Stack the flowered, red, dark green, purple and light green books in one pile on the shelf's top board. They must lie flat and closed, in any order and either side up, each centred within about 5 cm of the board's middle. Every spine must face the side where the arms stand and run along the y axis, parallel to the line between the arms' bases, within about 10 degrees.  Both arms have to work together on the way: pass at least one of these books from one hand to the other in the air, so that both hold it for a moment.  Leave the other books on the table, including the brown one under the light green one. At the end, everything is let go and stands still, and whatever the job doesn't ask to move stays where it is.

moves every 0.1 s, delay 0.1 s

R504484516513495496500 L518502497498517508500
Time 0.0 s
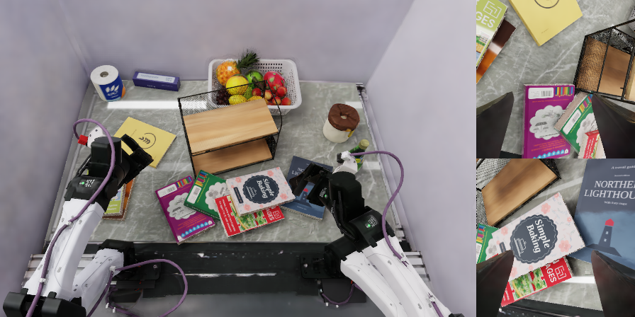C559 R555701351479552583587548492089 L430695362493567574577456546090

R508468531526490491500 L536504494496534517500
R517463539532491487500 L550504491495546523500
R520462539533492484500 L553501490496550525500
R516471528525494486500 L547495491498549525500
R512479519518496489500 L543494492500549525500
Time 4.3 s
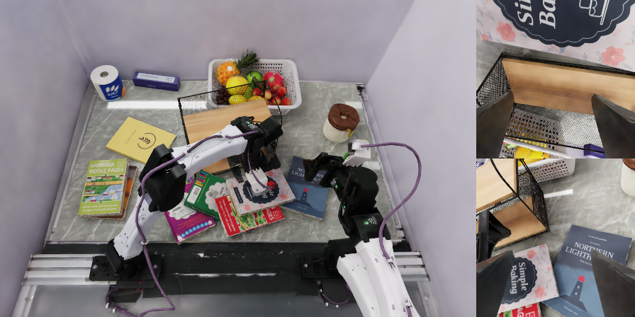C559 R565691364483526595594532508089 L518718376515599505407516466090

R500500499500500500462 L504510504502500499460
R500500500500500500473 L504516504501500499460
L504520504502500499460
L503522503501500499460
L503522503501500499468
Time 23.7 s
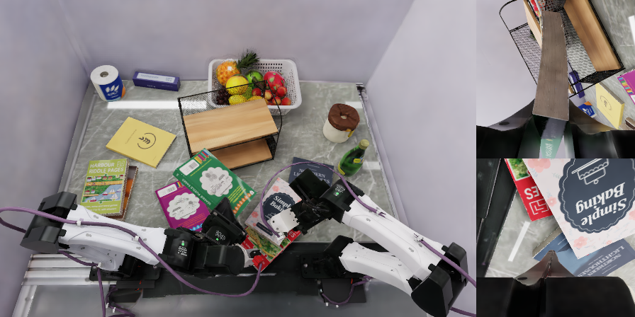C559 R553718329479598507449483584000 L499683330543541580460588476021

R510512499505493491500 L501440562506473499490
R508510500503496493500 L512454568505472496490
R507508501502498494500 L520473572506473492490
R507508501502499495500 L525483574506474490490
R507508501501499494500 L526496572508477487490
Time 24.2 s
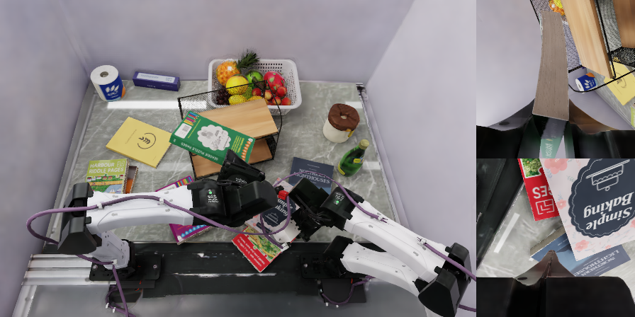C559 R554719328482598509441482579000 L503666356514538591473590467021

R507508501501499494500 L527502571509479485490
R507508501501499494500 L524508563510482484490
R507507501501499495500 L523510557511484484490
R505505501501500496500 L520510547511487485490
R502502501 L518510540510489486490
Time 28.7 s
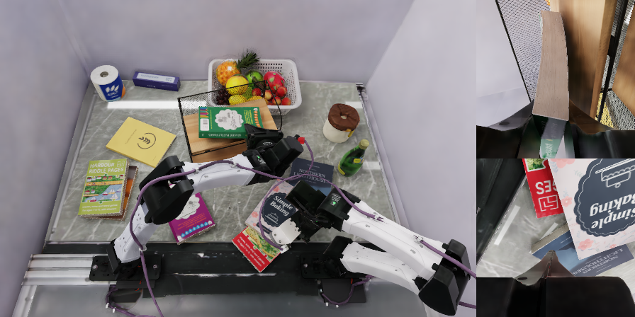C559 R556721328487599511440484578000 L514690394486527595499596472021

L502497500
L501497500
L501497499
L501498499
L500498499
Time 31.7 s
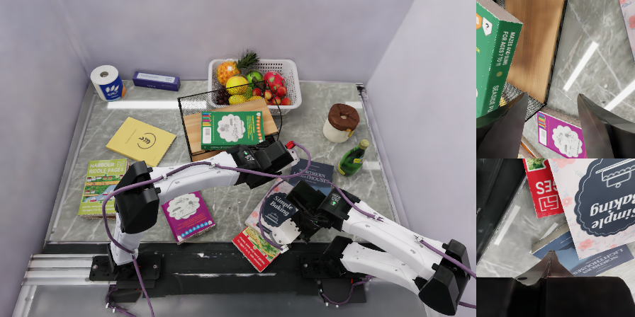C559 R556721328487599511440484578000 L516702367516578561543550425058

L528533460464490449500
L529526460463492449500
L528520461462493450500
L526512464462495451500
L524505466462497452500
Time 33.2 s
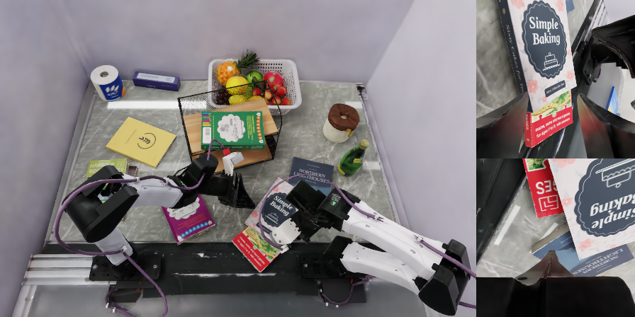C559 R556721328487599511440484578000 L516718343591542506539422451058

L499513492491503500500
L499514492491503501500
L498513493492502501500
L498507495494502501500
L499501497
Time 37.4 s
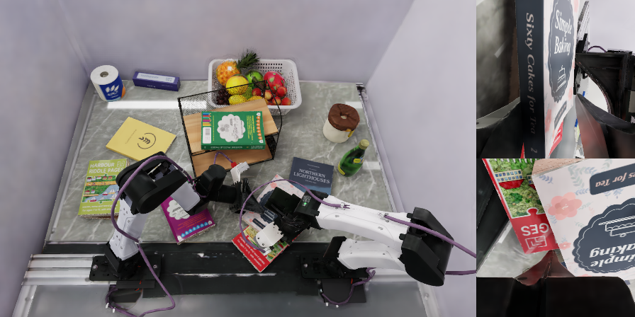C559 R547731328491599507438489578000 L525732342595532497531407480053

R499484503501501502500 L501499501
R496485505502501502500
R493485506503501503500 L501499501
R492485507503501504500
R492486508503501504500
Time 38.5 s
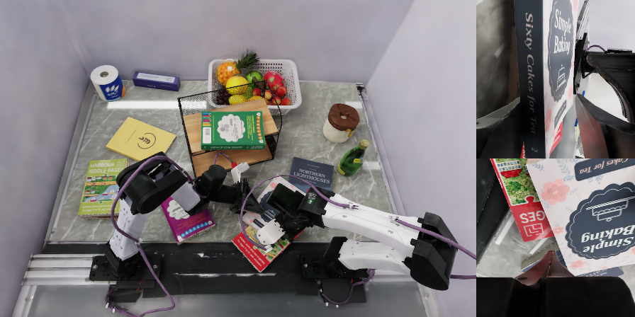C559 R546725329489599508439487578000 L525732342595532497531407480053

R496494505 L500499502
R498497503 L500499502
L500499502
L500499502
L500499502
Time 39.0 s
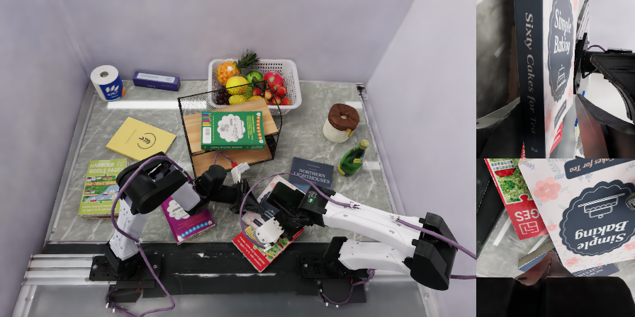C559 R545724330488599509439485578000 L525732342595532497531407480053

L500499502
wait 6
R500499499500500500540 L500499501500499500460
R500499498500500500540 L499499501500500500460
R490493492501494500540 L499498501499500500460
R481487485502489500535 L496504500499500501476
R462477470504478500531 L493507496496500501479
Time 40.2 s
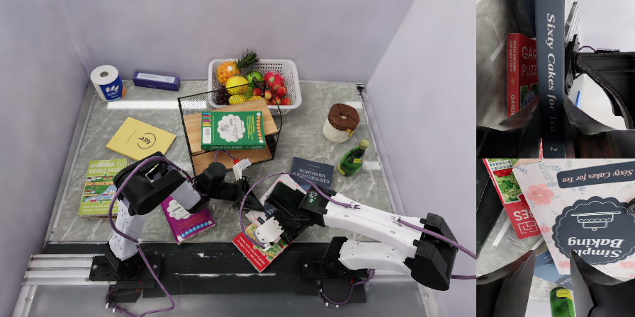C559 R544722330487599511438483577048 L527727342596527497526406478021

R451473459505472501518 L492500496494500499480
R446473448505471501500 L491489494498499496480
R447475444506473502500 L489479491502500494490
R448480440507479504500 L489468486515500494490
R446483437507483507500 L493458484528501493490
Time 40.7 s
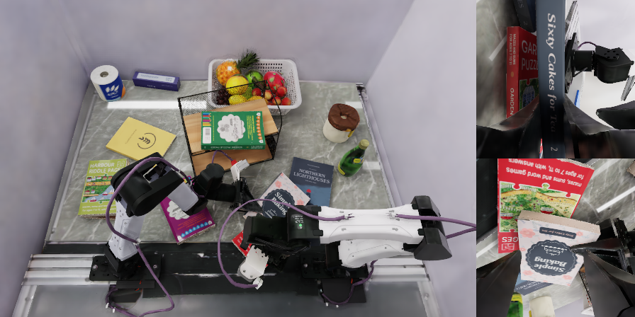C559 R524712314477597510416475549072 L525727341596527497526406479021

R440493442507494511500 L495451484541502493490
R431500448506502516500 L497453481548503495490
R425512472504516520500 L494460484551502498490
R423520493503524522500 L491468489552499500490
R427524523501532523500 L488471498552496502490
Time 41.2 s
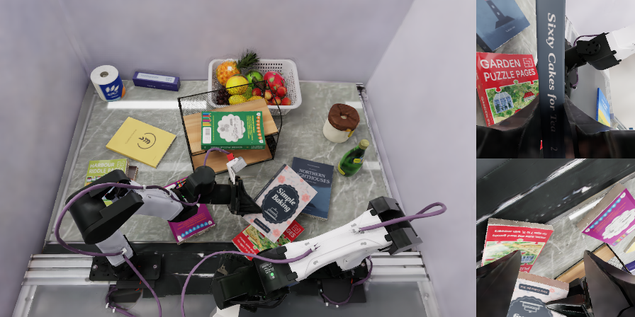C559 R499710291465593515414462535072 L523706335598517505516426435021

R432523542500534523500 L487472505553494503490
R444519558500535522500 L486470512553492505490
R454515563501532520500 L484469517554490506490
R467512557502526517500 L482469522553488508490
R475510553502523514500 L481467527553487510490
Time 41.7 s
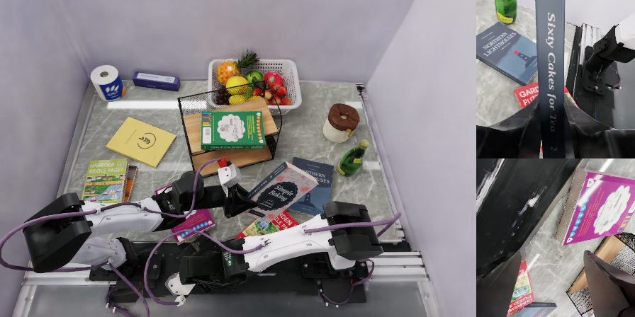C559 R481721309459585532443448564072 L518691335598510519521480404021

R482508540502517511500 L479465532552485513490
R488507530502512508500 L479460536552483515490
R491504516502507505500 L478455541551482517490
R493502507502503503500 L476451544550481519490
R494502502501501502500 L474455549547480522490
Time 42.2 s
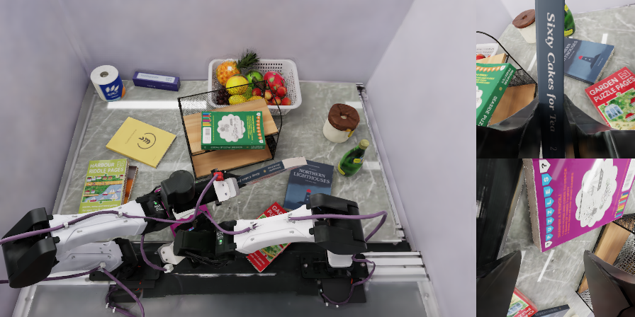C559 R478724323459582540460444573072 L509681346591510540533541415021

R495502502 L471460553544478526490
R495502502 L469468559539477530490
R495502502 L468474563536476532490
R495502502 L471486564529478533490
R497501502 L474497562523480534490
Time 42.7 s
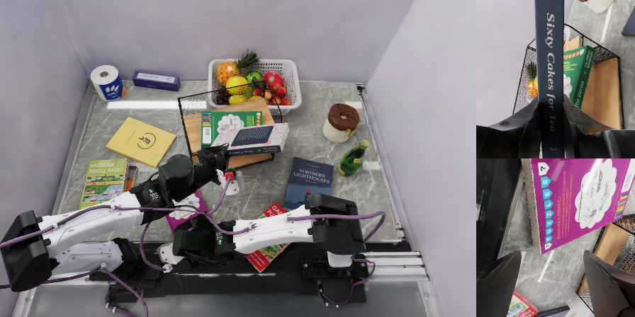C559 R477724323458581541461444573072 L501670361578512562528582450021

R498499501 L478505556516483530490
R499499501 L482507551511485525490
L488504539508489515490
L493499530505492508490
L497493519505495502490
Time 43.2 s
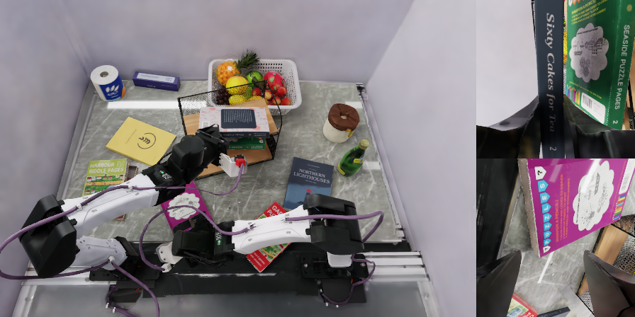C559 R476724323457580541462443572072 L492675380557526578500595468021

L501488513504496498490
L502486510505497496490
L502487509504497496490
L502488509504497496490
L502488509504497495490
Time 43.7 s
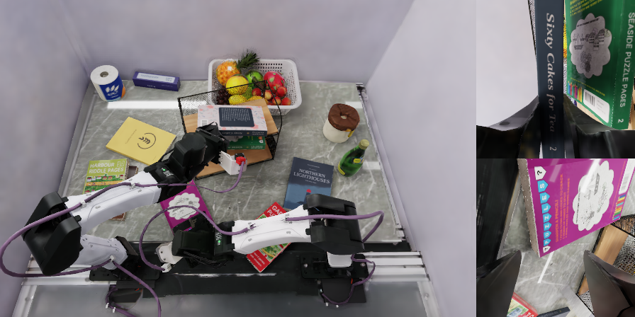C559 R476724323457580541462442572072 L491677383554528580496595469021

L502489508503498495490
L502489506503498495490
L501489504503499496490
L501490502503499496490
L500495501
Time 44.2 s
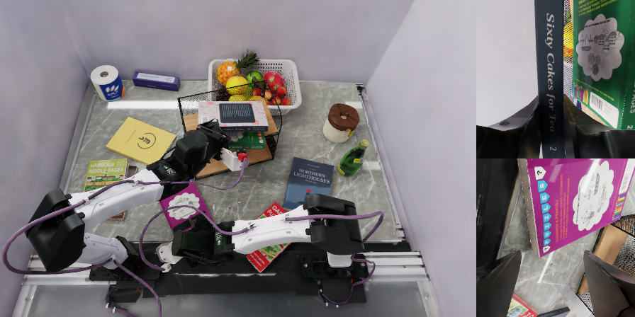C559 R476724323457580541462442572072 L492675385552525581498596472021

hold
L500502499
L500504499
L500504499
L500505499
L500504499
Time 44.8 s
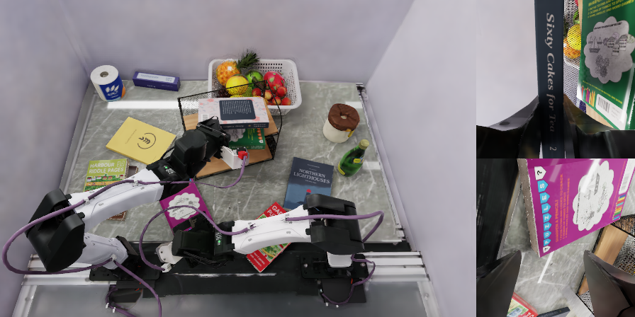C559 R476724323457580541462442572072 L492673386553522582501596474021

L500504499
L500504499
L500504499
L500504499
L500504499
L500504499
L500504499
L500504499
L500510504500502500490
L501516508502503498490
L501516508502503498490
L502514507502502498490
L504506504503502498490
L504500503504502497490
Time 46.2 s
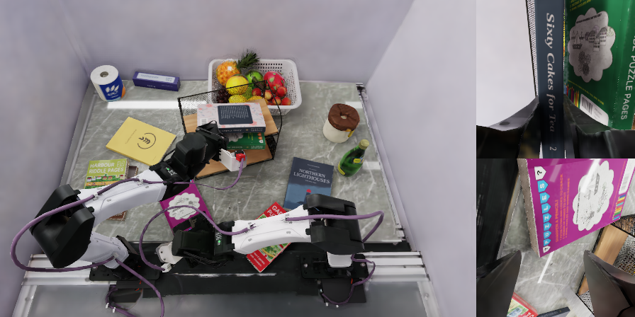C559 R476724323457580541462442572072 L491680387552525582499596471021

L502501503503502498490
L501503503503502499490
L500504503502501500490
L501505502
L501505501501501500490
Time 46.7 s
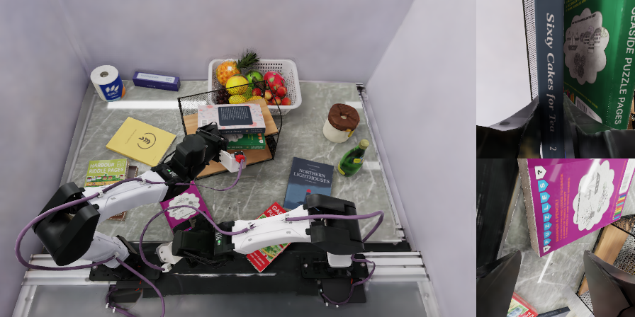C559 R476724323458581541462443572072 L491683388553524581500596471021

L501502501
hold
hold
L501498501
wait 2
L501498500
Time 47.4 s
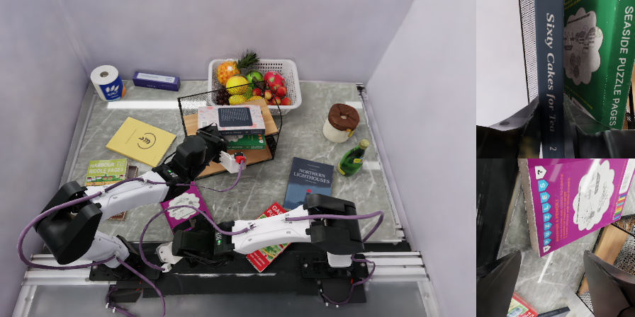C559 R476724323458581541462443572072 L491684388553524581500596471021

hold
hold
hold
hold
hold
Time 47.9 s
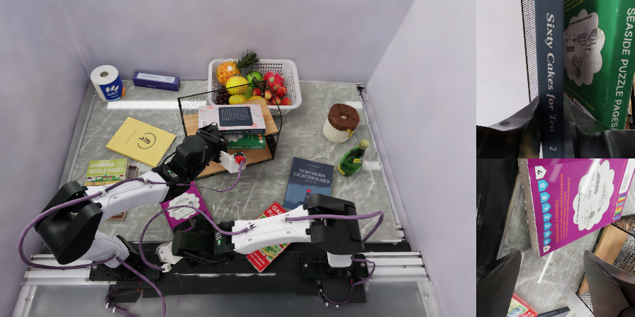C559 R476724323458581541462443572072 L491684388553523581501596472021

hold
L500507497488500500538
L500514493477501500538
L499512492470500500535
L496512491467500501500
L494512486470499502500
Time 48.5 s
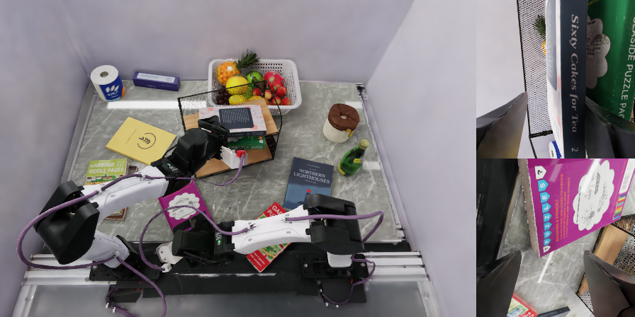C559 R476724323458581541462443572072 L492682390555530578503593462058

L492515481473499503500
L492520473478498504500
L492518467483498504500
L492517456486501506500
L493518446486504507500
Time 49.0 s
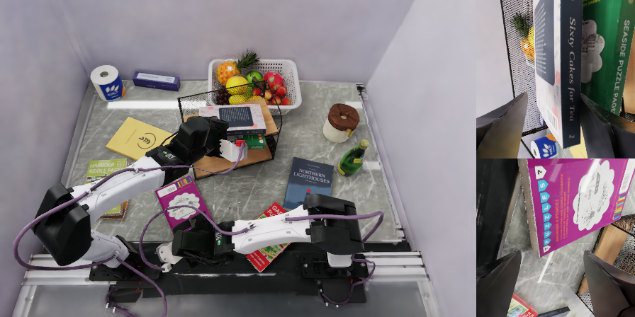C559 R476724323458581541462443572072 L492681386555543572504584446058

L484521434483511511500
L474526428479515514500
L454537426472518517500
L442547424466520519500
L431564432458516518500
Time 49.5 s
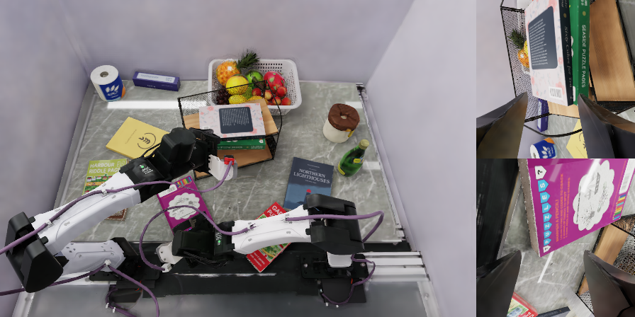C559 R476724323458581541462443572072 L489675370563545563498582443058

L425577439451511516500
L432586453445505508500
L440588462442501499500
L454586475441497489500
L466582484443495481500
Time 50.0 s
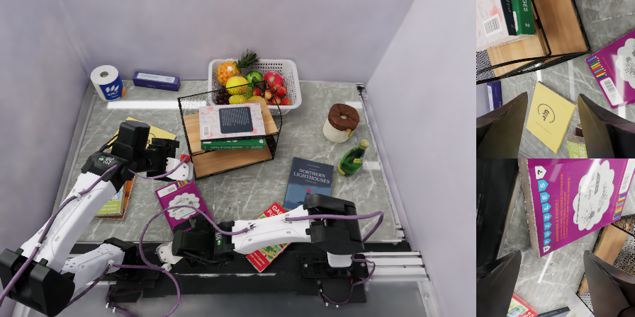C559 R476724323458581541462443572072 L459691365561569540494553416058

L481574487448496477500
L490564489453496476500
L500550488460498477500
L505539489465498479500
L508526483471499483500
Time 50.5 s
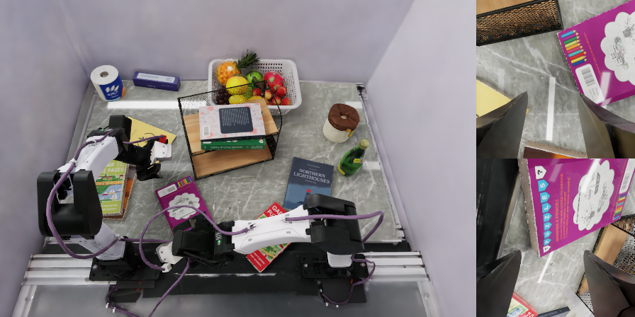C559 R476724323458581541462443572072 L446720373571569513510508401058

L509518478474499486500
L509506474479500489500
L509499473482500491500
L509496472483500492500
L509495471483500493500
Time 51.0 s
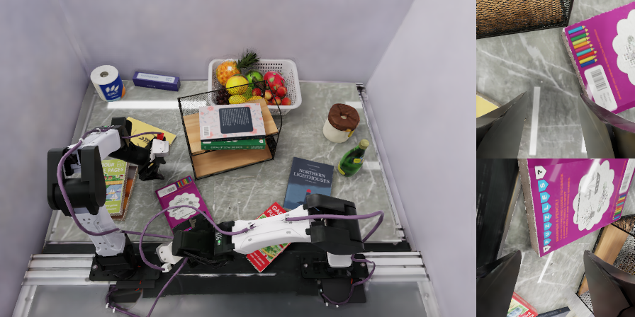C559 R476724323458581541462443572072 L446727376576565507511498401058

L509495471483500493500
L509496471483500493500
L508497471483500494500
L506498471483499496500
L504498474485499497500
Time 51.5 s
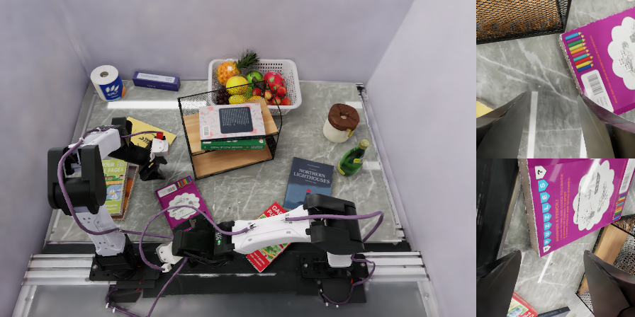C559 R476724323458581541462443572072 L448726375579562506511495401058

L503498477487499498500
L502499480489500499500
L501499484491500500500
L500500487493500500500
L500500492495500500500
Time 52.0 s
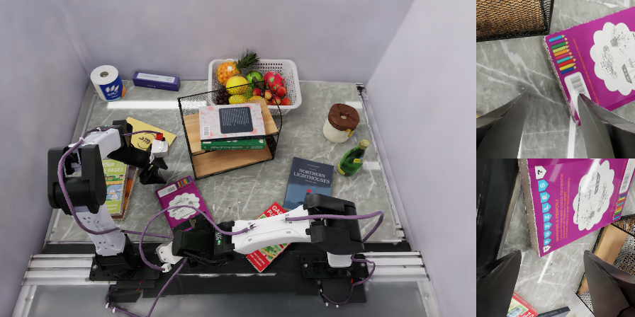C559 R476724323458581541462443572072 L448726370580560500511486402058

L500500496
hold
hold
L499501502
L499501502
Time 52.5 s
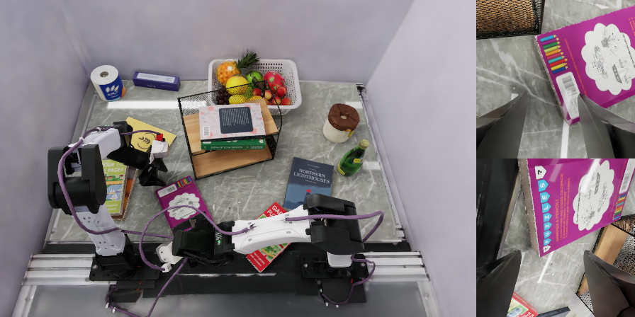C559 R476724323458581541462443572072 L448726369580560498511482402058

hold
hold
hold
R492512498500501502500 L500508504502500501460
R485525496500501504500 L500515508503500501460
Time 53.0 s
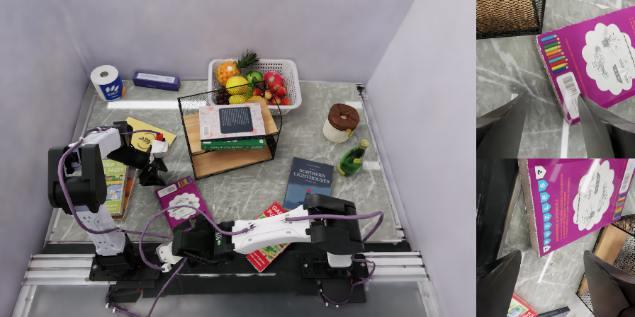C559 R476724323458581541462443572072 L448726369580560498511482402058

R485533497500501503500 L501521508503500501460
R489539497 L502525506503500501480
R494533499500500500500 L503525503502500501485
R494525501 L503525501
R493518502 L503523501
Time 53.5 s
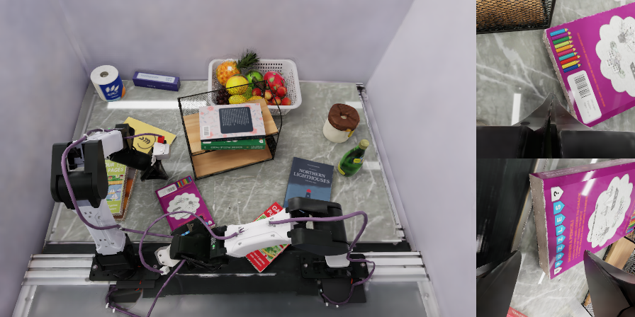C559 R474733323458581541462443572072 L448731371580560499511484402000

R495516503501500501500 L502521499500500501500
R498514503 L504517495
R500513502500500499500 L506514492
R502511501 L509510486
R502510501 L512506482500500501500
